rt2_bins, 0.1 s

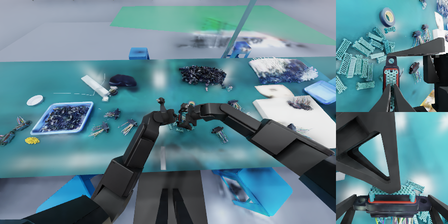R 462 -45 133, 11 74 -67, 99 -14 0, 93. L 463 -21 152, 39 -67 -63, -9 -70 71, 4. Base. Camera 219 25 628, 50 0 -87, 0 -100 0

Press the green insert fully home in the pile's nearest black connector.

0 125 131 130 130 127 129 124 124 132 129 130 134 121 241 128 128 128
